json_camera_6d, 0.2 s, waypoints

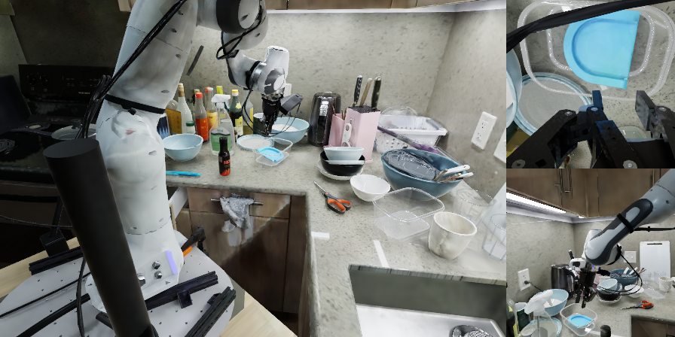R 58 -156 1156, -7 72 69, -54 55 -64, 38. Camera 544, 0 -88 -47
{"arm": {"position": [0.058, -0.156, 1.156], "rotation": [0.839, 0.416, -0.352, -0.540, 0.549, -0.637], "gripper": 0.038}}

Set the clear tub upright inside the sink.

{"arm": {"position": [0.038, -0.125, 1.117], "rotation": [0.838, 0.324, -0.438, -0.543, 0.577, -0.611], "gripper": 0.038}}
